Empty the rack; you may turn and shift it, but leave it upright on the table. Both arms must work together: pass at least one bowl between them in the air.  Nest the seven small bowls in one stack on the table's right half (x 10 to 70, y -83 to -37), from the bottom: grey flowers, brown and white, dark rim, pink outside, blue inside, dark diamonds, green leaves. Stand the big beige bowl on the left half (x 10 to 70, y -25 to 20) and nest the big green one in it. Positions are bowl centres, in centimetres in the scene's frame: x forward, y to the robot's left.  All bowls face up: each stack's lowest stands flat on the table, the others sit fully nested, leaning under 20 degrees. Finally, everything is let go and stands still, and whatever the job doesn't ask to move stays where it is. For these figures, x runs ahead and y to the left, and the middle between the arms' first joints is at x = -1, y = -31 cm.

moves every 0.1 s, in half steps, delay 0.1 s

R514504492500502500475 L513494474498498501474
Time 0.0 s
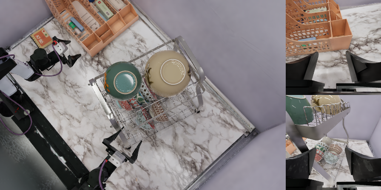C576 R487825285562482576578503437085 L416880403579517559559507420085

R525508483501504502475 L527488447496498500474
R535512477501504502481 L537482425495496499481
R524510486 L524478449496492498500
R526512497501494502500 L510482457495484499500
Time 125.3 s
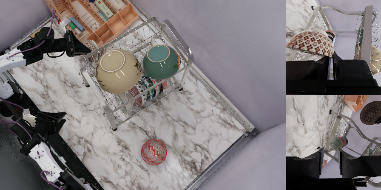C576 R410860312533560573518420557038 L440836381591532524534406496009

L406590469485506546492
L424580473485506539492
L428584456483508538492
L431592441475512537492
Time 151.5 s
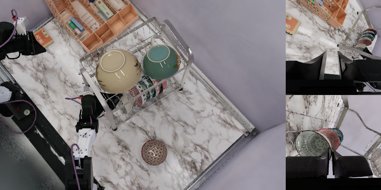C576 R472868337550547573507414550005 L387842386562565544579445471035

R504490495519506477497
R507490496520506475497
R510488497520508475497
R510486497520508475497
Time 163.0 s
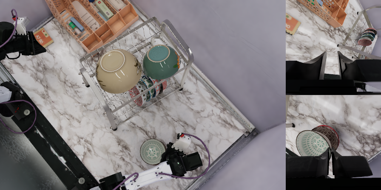C576 R522874269491586550590529467004 L387842386561565544579445471035

R512540505502498492497
R508536502501498495497
R505530501
R503526501
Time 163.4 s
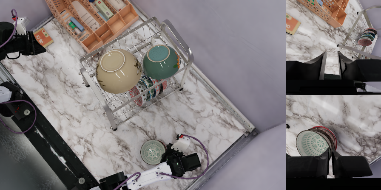C576 R522879269492586550590527467004 L387842386561565544579445471035

R503520501
R500516500
R500516500497498499517
R498516501497498499517
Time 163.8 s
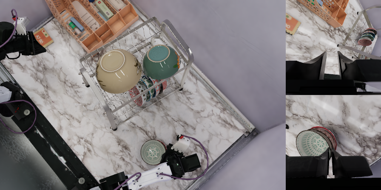C576 R522880269492585551590528467004 L387842386561565544579445471035

R497516499497498499515
R506518494494498497500
R509496488493498495500
R509474483493498495500
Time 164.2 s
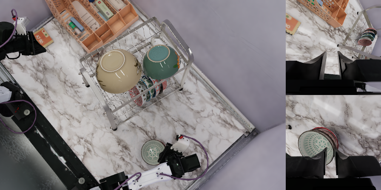C576 R521880270491584553590530468019 L387842386561565544579445471035

R513456486495496491507
R518440494498494485507
R524436518508488474505
R525436539515482466500
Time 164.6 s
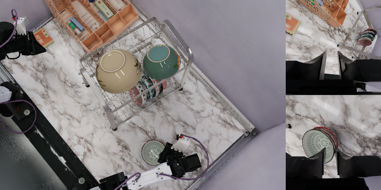C576 R522878270492585553591528469026 L387842386561565544579445471035

R519438561523476459500
R517436578528470453500
R510442589535468452500
R508448590536466454500
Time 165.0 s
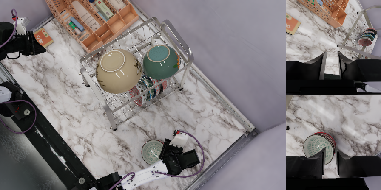C576 R524873276499582558597516480026 L387842386561565544579445471035

R508450590537468453500
R512446592539466452500
R510444593541466451500
R512440592541466451500
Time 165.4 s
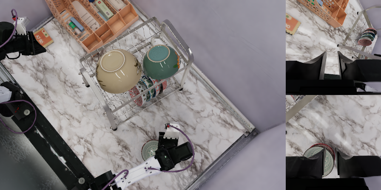C576 R523871287503573568600501495026 L387842386561565544579445471035

R510440593542466448500
R510438593542466448500
R510434596542464448500
R511430598542464448500
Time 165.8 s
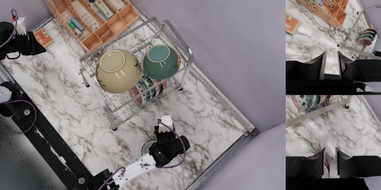C576 R523869298504562579598482509026 L387842386561565544579445471035

R508430597542464448500
R505438596541466451500
R502446596539466452500
R502450598537466453500
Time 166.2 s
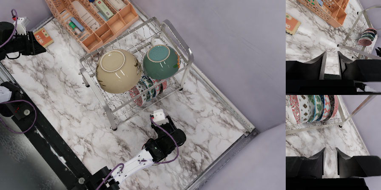C576 R524864311503547588590460518026 L387842386561565544579445471035

R499456602536466454500
R498456603536466454500
R496452604537468456500
R498444608537468456500
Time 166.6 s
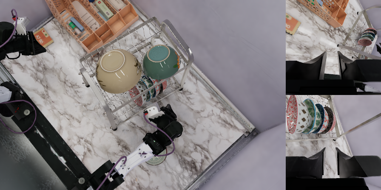C576 R523862324496535594578442525026 L387842386561565544579445471035

R501440585531476461500
R497434587530478464500
R490436587526482469500
R492444578523484475500
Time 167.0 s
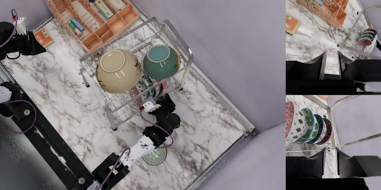C576 R522860335489526596566430526026 L387842386561565544579445471035

R483458575517488481500
R482466561511492487500
R486468555509496488500
R490468550507500489500
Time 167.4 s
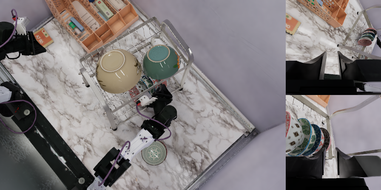C576 R518859345484522596560425527026 L387842386561565544579445471035

R497476543504502491500
R504480535502504492500
R509482532502506492500
R506488526500506493500
